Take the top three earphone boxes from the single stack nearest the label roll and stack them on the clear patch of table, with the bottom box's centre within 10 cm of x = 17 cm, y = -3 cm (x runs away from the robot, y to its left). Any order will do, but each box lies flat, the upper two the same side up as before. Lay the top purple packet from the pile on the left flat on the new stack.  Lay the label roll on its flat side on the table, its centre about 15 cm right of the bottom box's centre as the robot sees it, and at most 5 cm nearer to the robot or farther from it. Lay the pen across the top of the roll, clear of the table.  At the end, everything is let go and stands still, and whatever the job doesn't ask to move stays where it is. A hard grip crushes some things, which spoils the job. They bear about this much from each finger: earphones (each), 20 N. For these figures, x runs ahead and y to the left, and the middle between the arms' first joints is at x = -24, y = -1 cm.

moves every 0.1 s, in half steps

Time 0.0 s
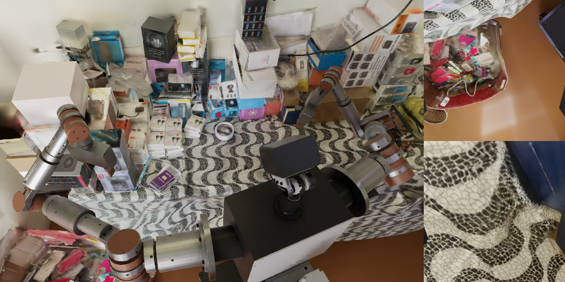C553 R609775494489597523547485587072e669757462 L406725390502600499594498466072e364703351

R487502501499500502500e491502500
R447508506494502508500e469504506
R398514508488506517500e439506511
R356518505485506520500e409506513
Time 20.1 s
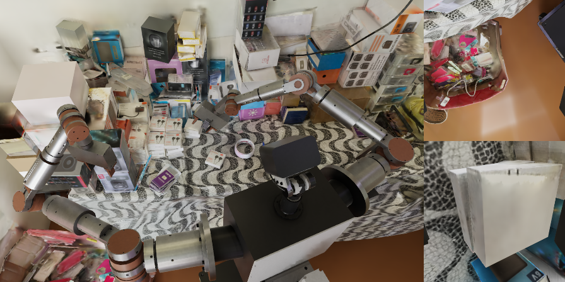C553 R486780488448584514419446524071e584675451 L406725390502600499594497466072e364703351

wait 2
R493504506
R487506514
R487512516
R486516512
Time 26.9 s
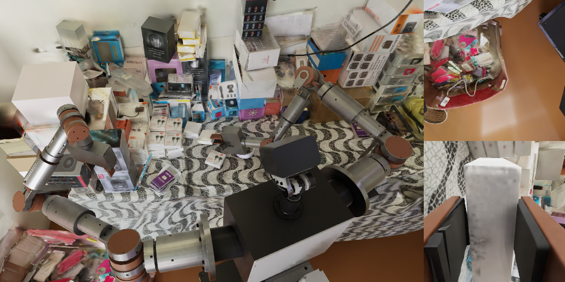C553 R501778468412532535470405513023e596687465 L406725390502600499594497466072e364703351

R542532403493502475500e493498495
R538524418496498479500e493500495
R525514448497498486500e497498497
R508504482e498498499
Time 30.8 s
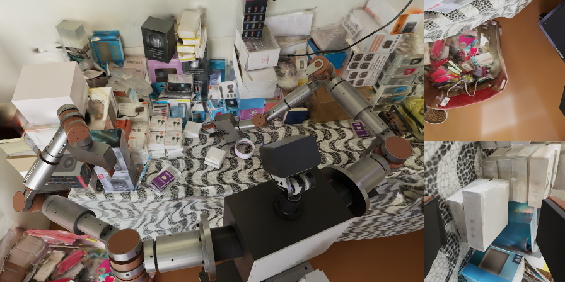C553 R495779480413546518456411513050e610687472 L406725390502600499594497466072e364703351

R503500573502498494500e518504508
R505498559502500496500e513504506
R505500533e507502503
R503500512e504500502
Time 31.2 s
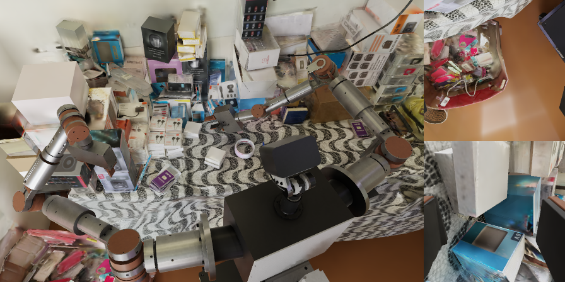C553 R496779492414548518453412511050e613688473 L406725390502600499594497466072e364703351

hold
hold
hold
hold
R490506502499500493511
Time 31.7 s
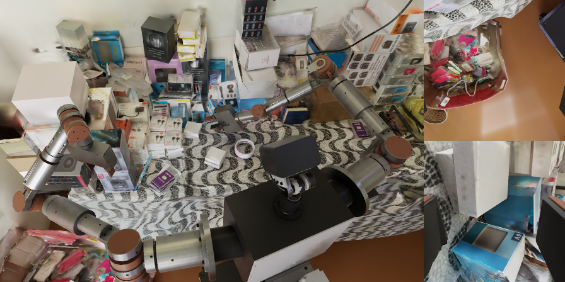C553 R496780492415550518452413512054e611687473 L406725390502600499594497466072e364703351

R481512503497500486511
R475508502499498487500
R475508502498498488500
R479512504498500488500
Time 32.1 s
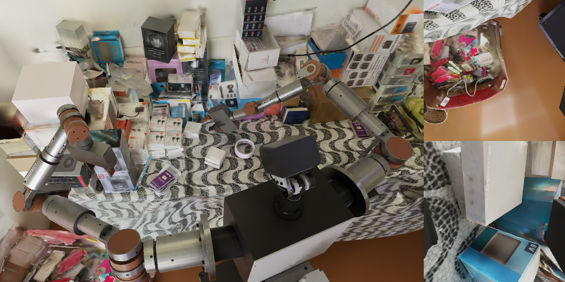C553 R492783493420558516443419514060e601683467 L406725390502600499594497466072e364703351

R480512502499500487500
R480512502497500486500
R478512501499500487500
R478512501499500487500
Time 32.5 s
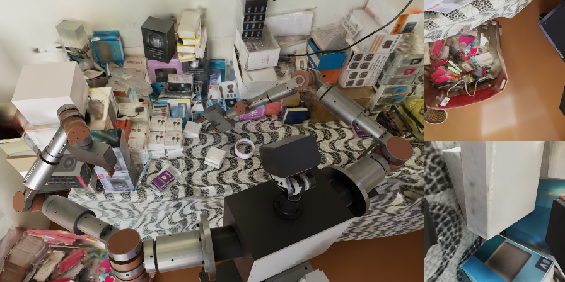C553 R488786494427567515435426515060e590681459 L406725390502600499594497466072e364703351

R478514501497500486500
R479514504497500486500
R479514504499500487500
R481516503498500488500
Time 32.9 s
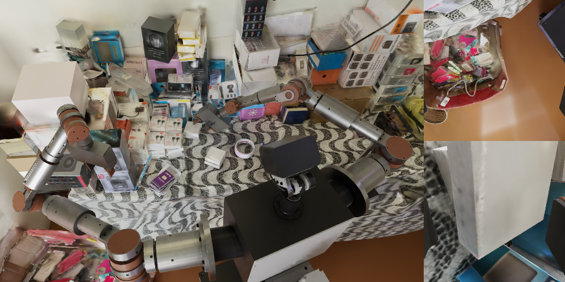C553 R484789495435574514428433517060e581683452 L406725390502600499594497466072e364703351

R482516501498500488500
R488508502499500493500
R489510500500500496500
R490514502500500496500
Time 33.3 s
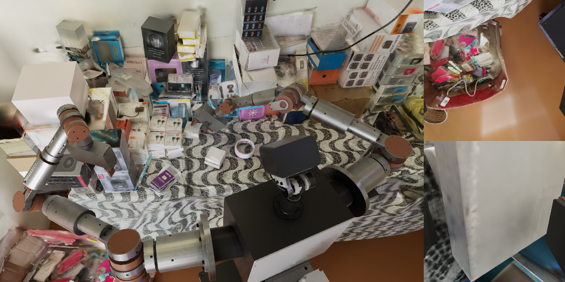C553 R481792496439578514424438518060e577687449 L406725390502600499594497466072e364703351

R490512502
R496514500
R498514499
R500512500
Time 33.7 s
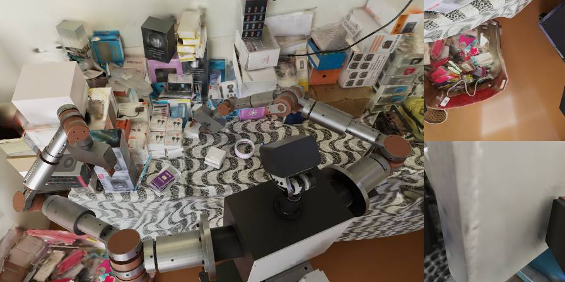C553 R480794496439578514424438518060e576690449 L406725390502600499594497466072e364703351

R504508500501500507494e519502521
R508504497503500514494e532496531
R508504497500500509500
R507504499502500510493
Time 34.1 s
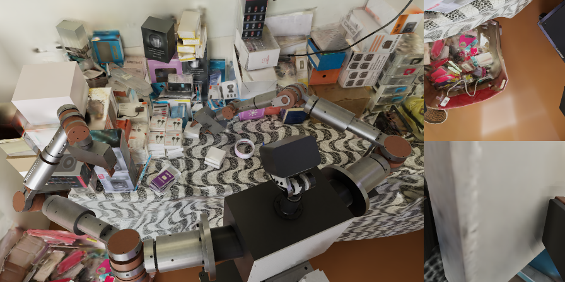C553 R480794496433572516430431517056e580690453 L406725390502600499594497466072e364703351

R508504497504500515493
R509506495503500514500
R505504498500500509500
R503504497
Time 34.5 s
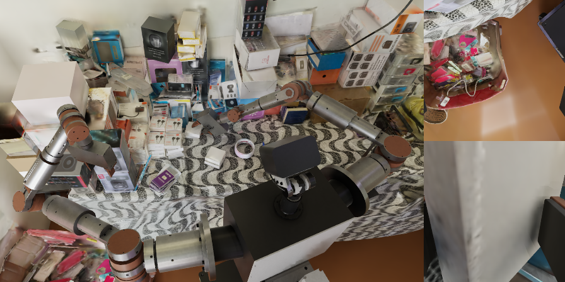C553 R481794495427566517436425516052e585692458 L406725390502600499594497466072e364703351

R506494496502500512500
R508484497506498522500
R510490502505500519500
R509500500503502514500
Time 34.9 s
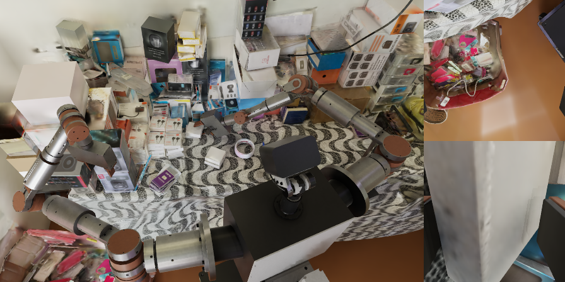C553 R483793495420557518445418512051e592695464 L406725390502600499594497466072e364703351

R507502499502500512500
R504502500502500512500
R504500502500500509500
R504502500
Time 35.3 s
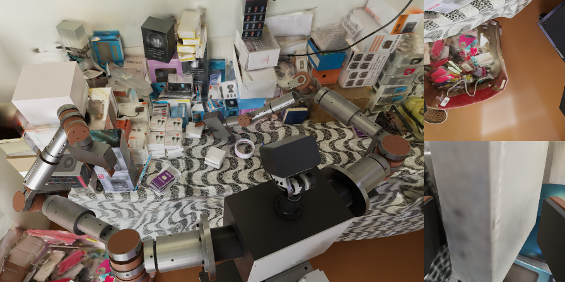C553 R483792494415550519452413511051e599700468 L406725390502600499594497466072e364703351

hold
hold
hold
R498498499501498503500
R498496499501496503500
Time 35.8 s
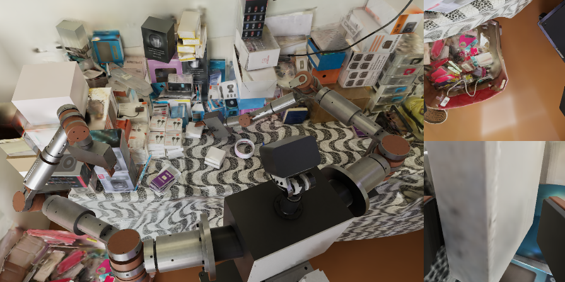C553 R483792494414549518453413511051e601702469 L406725390502600499594497466072e364703351

R500496500501498507500
R499494502503498512500
R504490500504500517494
R506482501504500521494
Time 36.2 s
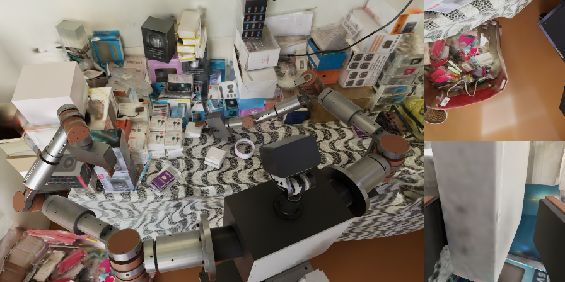C553 R483790494410539518462408507046e607709472 L406725390502600499594497466072e364703351

R506484501503500519490
R506488502500502515491
R502492501500500509491
R501496503501500503493
